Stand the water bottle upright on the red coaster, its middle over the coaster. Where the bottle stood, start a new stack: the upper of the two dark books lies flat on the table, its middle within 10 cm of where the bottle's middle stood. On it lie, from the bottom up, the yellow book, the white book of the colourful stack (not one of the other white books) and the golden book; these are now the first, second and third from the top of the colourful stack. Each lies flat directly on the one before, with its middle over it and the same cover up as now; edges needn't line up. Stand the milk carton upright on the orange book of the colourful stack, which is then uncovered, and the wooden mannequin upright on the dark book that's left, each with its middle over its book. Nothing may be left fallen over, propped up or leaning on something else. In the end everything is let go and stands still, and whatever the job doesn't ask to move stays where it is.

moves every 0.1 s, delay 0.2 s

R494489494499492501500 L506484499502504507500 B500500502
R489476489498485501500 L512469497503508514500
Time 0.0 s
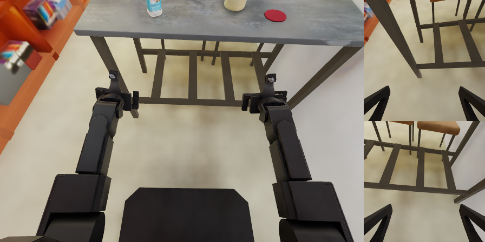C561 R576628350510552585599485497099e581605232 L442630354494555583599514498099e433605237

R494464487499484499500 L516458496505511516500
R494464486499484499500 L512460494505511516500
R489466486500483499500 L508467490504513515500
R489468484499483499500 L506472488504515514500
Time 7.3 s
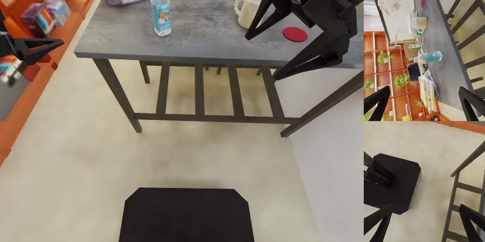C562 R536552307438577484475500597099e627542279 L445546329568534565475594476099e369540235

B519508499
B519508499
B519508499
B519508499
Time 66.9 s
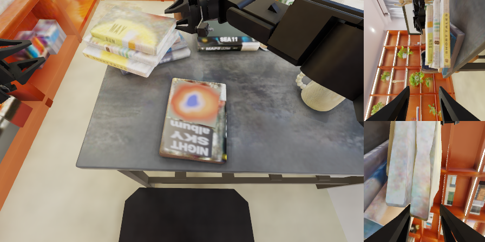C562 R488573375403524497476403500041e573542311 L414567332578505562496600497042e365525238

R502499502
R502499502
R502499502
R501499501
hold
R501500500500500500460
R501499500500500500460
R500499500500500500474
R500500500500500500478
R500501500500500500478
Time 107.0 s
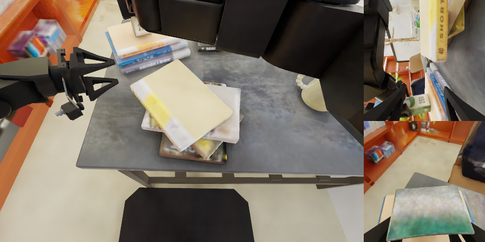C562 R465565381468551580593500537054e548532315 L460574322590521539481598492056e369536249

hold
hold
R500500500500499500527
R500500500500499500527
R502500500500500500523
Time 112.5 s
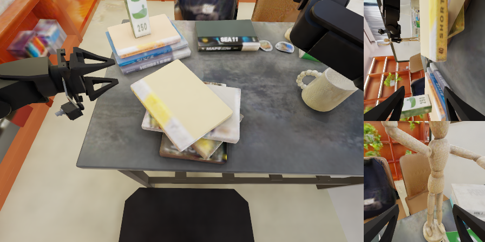C562 R592550383547509588588501453079e614547288 L460574322590521539481598492056e369536249

R511504500499503500500
R508502500
R506502499
R505503499
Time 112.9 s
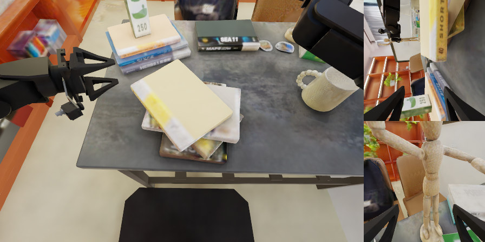C562 R595550383549509587587501451079e615548288 L460574322590521539481598492056e369536249

R504503499
R504503499
R504503499
R503503500
R502503500
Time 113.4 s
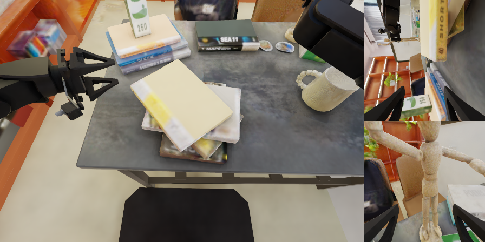C562 R595550383550509586587501450079e615548288 L460574322590521539481598492056e369536249

hold
hold
hold
hold
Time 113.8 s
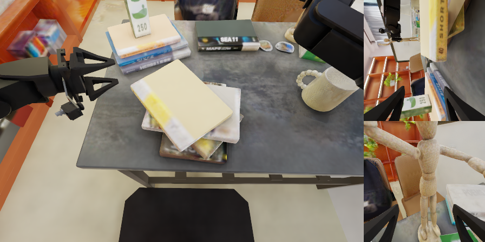C562 R596550383550509586586501450079e615548288 L460574322590521539481598492056e369536249

R507502508499500500484
R514503516499500500484
R519503518500502500493
R516503517
R507503510
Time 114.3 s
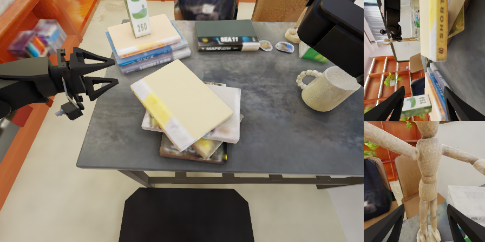C562 R600551387549509586587500450063e615548287 L460574322590521539481598492056e369536249

R501502509
R498499512
R499499509
R500498508
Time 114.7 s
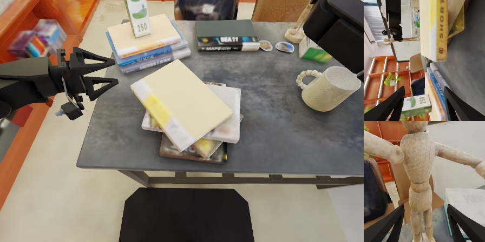C562 R605552391551510586586499449063e615548288 L460574322590521539481598492056e369536249

R499497509
R499497509
R496496507
R497494507
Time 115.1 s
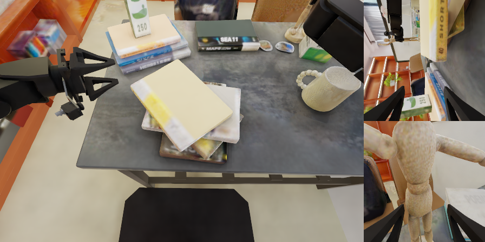C562 R607554393551511585586499449063e614549288 L460574322590521539481598492056e369536249

R497492509
R498492510
R498492509
R496492506
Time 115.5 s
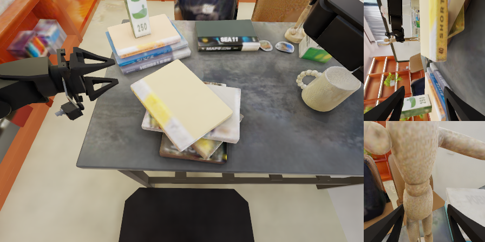C562 R608555395551511585586498449063e613549289 L460574322590521539481598492056e369536249

R495492504
R494492504
R494491504
R493491504
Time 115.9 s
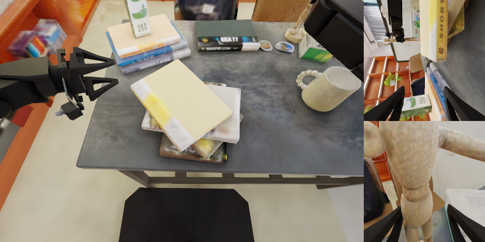C562 R609555396551511585586498449063e613549289 L460574322590521539481598492056e369536249

R494493503
R497498501
hold
hold
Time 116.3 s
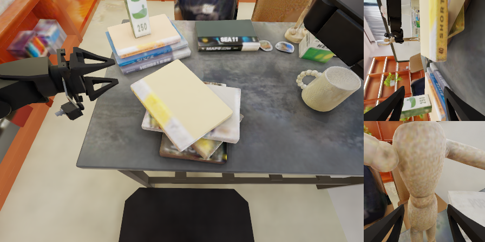C562 R607553397551510586586500449063e612548290 L460574322590521539481598492056e369536249

hold
R500500500500500500460
R500500500500500500460
R499500500500500500460
R500500500500500500465
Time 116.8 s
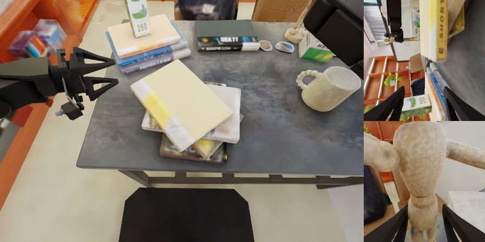C562 R607553397550510586586500449036e612548290 L460574322590521539481598492056e369536249

R499500500500500500465
R500500500500500500465
hold
hold
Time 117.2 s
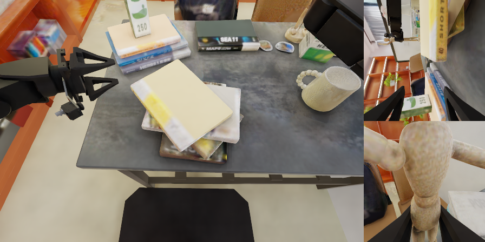C562 R607553397550510586586500449036e612547291 L460574322590521539481598492056e369536249

R500484500
R499468501
R490458509502494498490
R481456516504489498490
R475472513502487499490
R470486510501486499490
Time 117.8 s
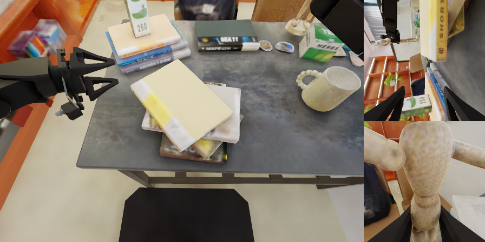C562 R602542401544511589590500456036e612543292 L460574322590521539481598492056e369536249

R474493507501488499490
R472494501501488499490
R466494496501487500490
R463494494501487500490
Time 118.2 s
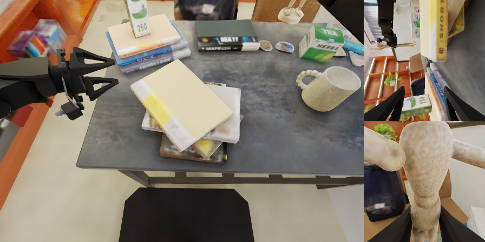C562 R592539404527511596596500473036e612540293 L460574322590521539481598492056e369536249

R464498491501487499490
R465502489500487499490
R464502488500487499490
R480505491500492499490
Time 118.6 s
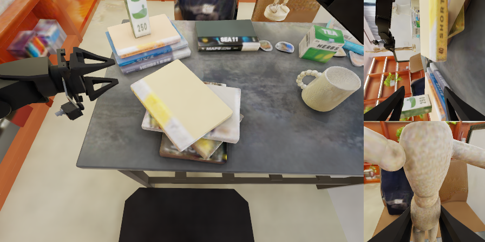C562 R576536403509509599600501491036e612541293 L460574322590521539481598492056e369536249

R480506491500492499490
R474505489500489499490
R466504487500487500490
R464504487500486500490
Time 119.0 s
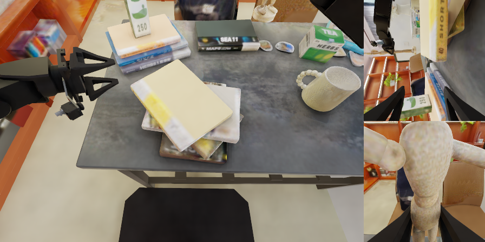C562 R565536400494509599600501505036e612541292 L460574322590521539481598492056e369536249

R464505488500486499490
R468505489500487499490
R468505491500485500490
R468505493500485500490
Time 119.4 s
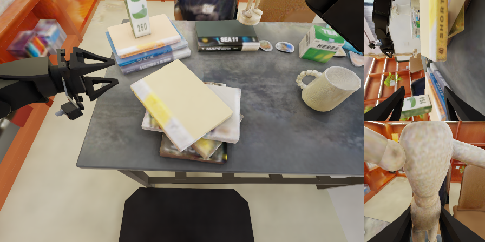C562 R552537396476509597597500524036e612542292 L460574322590521539481598492056e369536249

R479505497499490499490
R481507499499490500490
R485508502500489500490
R490506504500492499490
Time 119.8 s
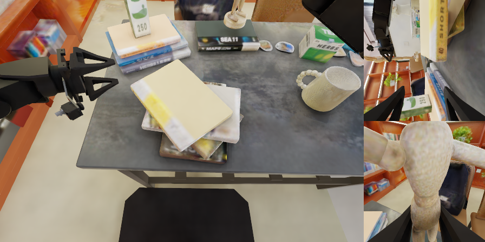C562 R540538393458509590591501542036e612542293 L460574322590521539481598492056e369536249

R496508505499496499490
R498505504
R498505502501498500490
R497503501
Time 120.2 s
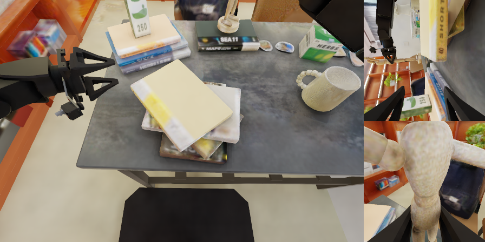C562 R536541393449510585586501552036e611542294 L460574322590521539481598492056e369536249

R500507501
R500508501
R500512500
R500513500
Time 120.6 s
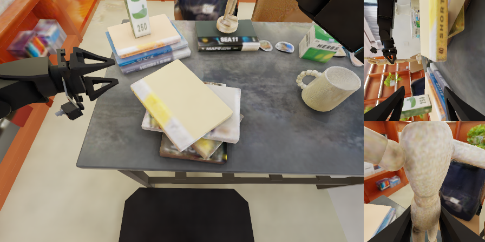C562 R536542394447509584585500553036e610542294 L460574322590521539481598492056e369536249

R499510500
R499509499
R499507499
R499505499
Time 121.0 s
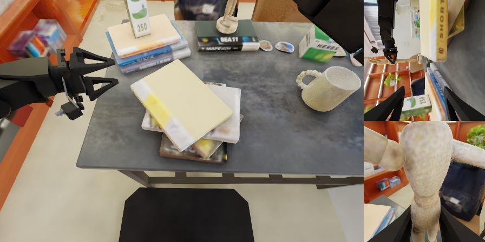C562 R536543394447509584585500553036e610543294 L460574322590521539481598492056e369536249

R499505499
R499506499
R499505499
R499503500
hold
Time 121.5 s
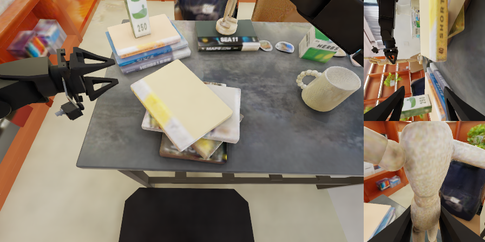C562 R536544394447509584585500553036e610543294 L460574322590521539481598492056e369536249

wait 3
R501500500500501500525
R500500500500501500525
R499500499500500500522
hold
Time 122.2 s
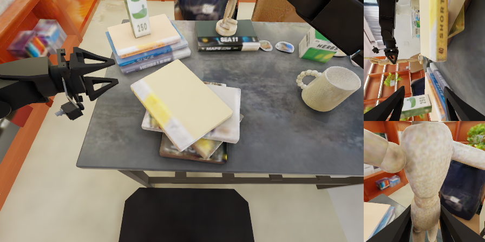C562 R536544394447509585585500553055e610543294 L460574322590521539481598492056e369536249

hold
hold
hold
R509499487
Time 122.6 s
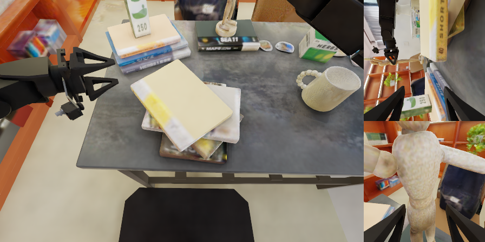C562 R536544394447509585585500553059e610543293 L460574322590521539481598492056e369536249

R517498475
R519499470
R521497472
R515493473
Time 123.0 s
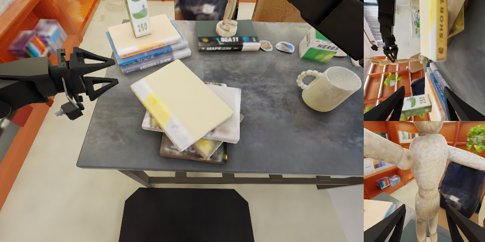C562 R540545388448509585585499552059e615544289 L460574322590521539481598492056e369536249

R512493474
R511495479
R507498488
R505498490
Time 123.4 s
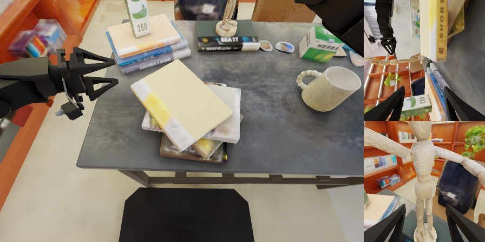C562 R545542379448509585585499552059e622543282 L460574322590521539481598492056e369536249

R506497490
R509497489
R509497491
R507498492
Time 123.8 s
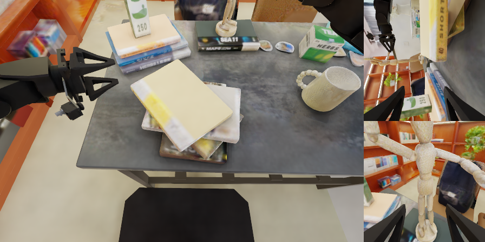C562 R546541376447509585585499553059e624543280 L460574322590521539481598492056e369536249

R506498492
R507498492
R507498493
R505499495
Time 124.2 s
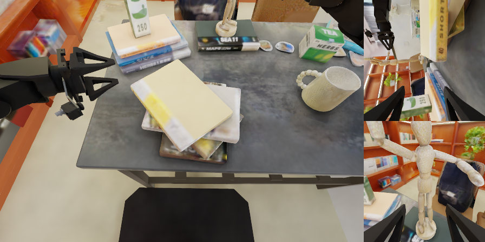C562 R547540374447509585585499553059e626542278 L460574322590521539481598492056e369536249

R503500497
R503501498
R503501498
R503501498
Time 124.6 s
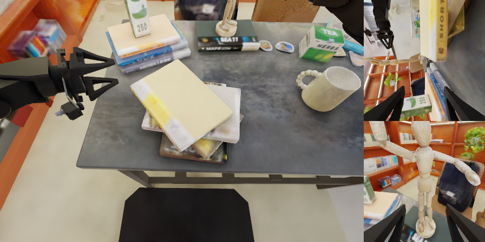C562 R548540373447509585585499553059e627542277 L460574322590521539481598492056e369536249

R503501499
R502500499
hold
hold
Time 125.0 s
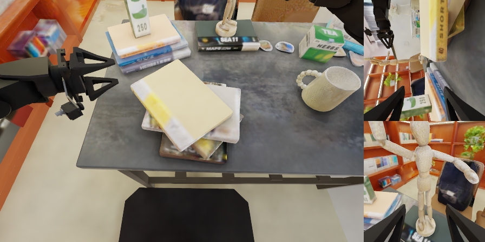C562 R549540372448509585585500553059e627542276 L460574322590521539481598492056e369536249

hold
hold
hold
hold
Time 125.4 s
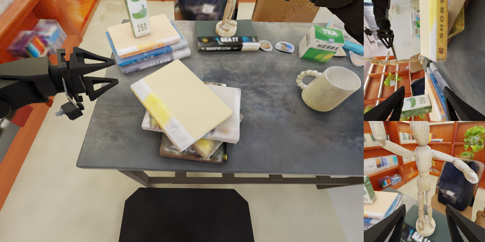C562 R549540372448509585585500553059e627542276 L460574322590521539481598492056e369536249

hold
hold
hold
hold
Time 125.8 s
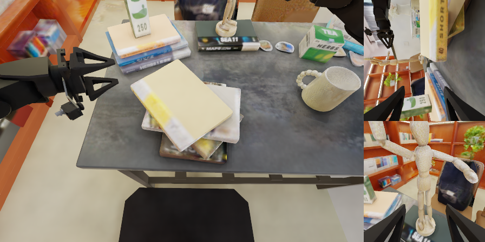C562 R549540372448509585585500553059e627542276 L460574322590521539481598492056e369536249

hold
hold
hold
hold
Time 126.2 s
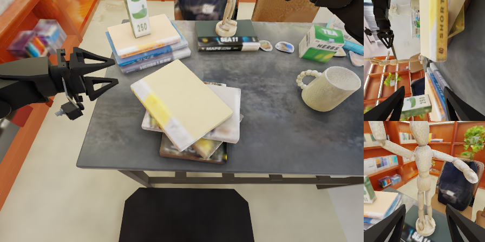C562 R549540372448509585585500553059e627542276 L460574322590521539481598492056e369536249

done
